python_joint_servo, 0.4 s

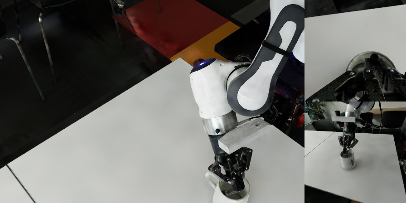R joints 13 37 -7 -108 65 137 55, 637 169 128, 11 59 -80, 98 -20 0, 14. Camera 1177 410 1078, -45 -49 -75, -73 68 0
arm.servo_j([0.229, 0.646, -0.127, -1.882, 1.133, 2.389, 0.963])
arm.gripper.move(0.014)

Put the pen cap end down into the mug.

arm.servo_j([0.230, 0.642, -0.128, -1.884, 1.130, 2.390, 0.966])
arm.gripper.move(0.000)
